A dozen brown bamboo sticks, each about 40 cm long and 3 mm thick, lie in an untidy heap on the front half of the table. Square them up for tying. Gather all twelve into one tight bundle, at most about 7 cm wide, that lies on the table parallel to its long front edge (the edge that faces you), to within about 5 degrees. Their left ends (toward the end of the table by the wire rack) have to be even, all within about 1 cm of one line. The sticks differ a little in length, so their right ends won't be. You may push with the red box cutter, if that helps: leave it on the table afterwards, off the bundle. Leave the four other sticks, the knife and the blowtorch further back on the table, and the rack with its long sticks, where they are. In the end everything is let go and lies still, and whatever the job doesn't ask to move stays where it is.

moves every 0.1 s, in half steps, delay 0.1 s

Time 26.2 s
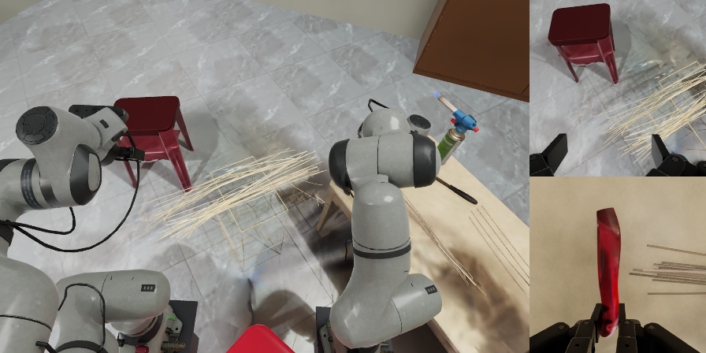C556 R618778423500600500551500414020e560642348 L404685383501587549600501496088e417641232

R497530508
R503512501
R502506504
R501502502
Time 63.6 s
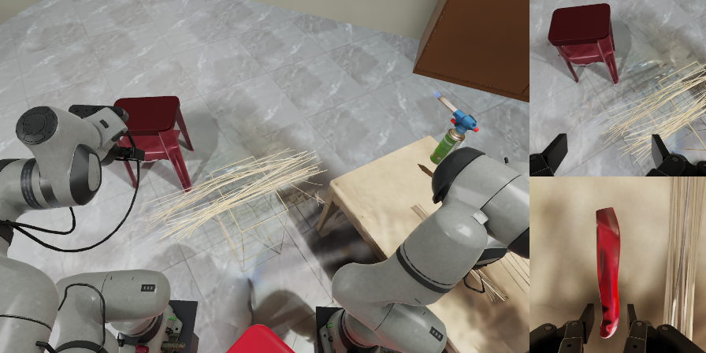C556 R664784336500600500588500547039e598625316 L404685383501587549600501496088e417641232

R499470498500500500513
R497442499498502501524
R497424499498502501514
R497410497498500501525
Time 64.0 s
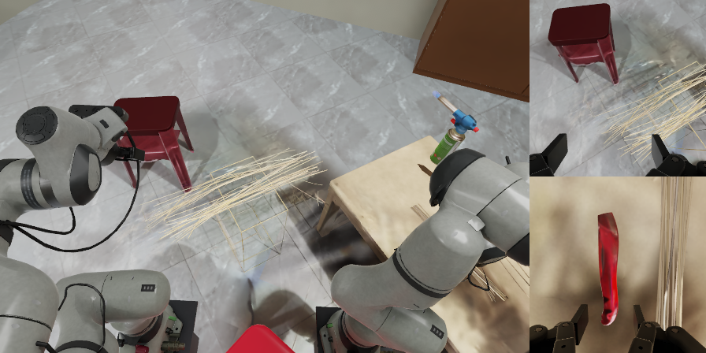C556 R665776337501600500588499547056e594622311 L404685383501587549600501496088e417641232

R497408493500500500517
R497406493498500501524
R498408494498500501518
R498416496498500501509
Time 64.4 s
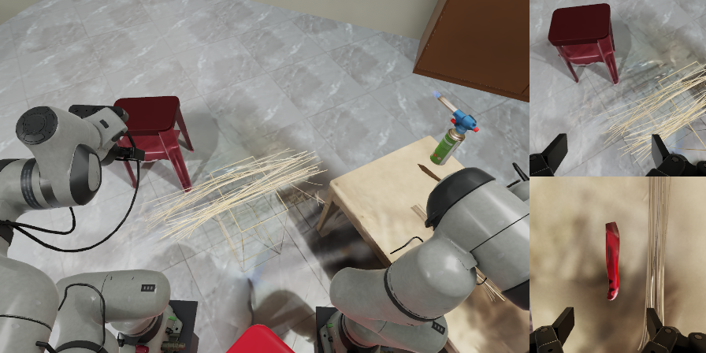C556 R664754336501600500588499547087e583615293 L404685383501587549600501496088e417641232

R501424497
R500460496
R501490497
R499508498
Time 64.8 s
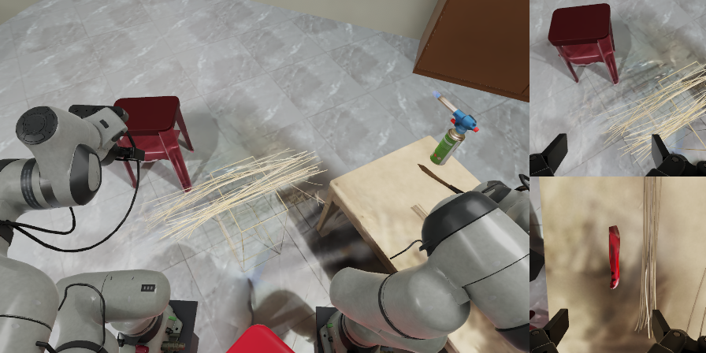C556 R664743336501600500588499547088e578614284 L404685383501587549600501496088e417641232

R502504499
hold
hold
hold
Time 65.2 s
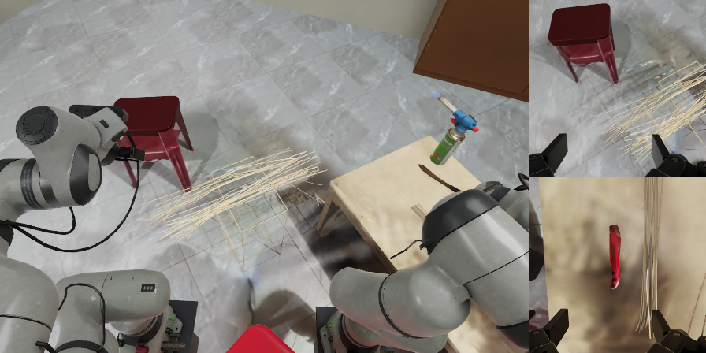C556 R664744336501600499588500547088e579614284 L404685383501587549600501496088e417641232

hold
hold
hold
hold
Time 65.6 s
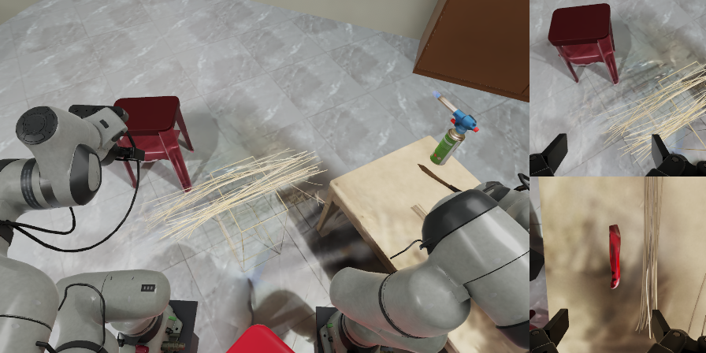C556 R664744336501600499588500547088e579614284 L404685383501587549600501496088e417641232

hold
hold
hold
hold
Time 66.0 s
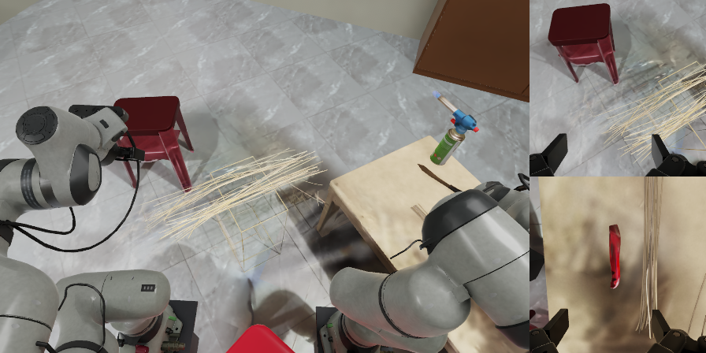C556 R664744336501600499588500547088e579614284 L404685383501587549600501496088e417641232

hold
hold
hold
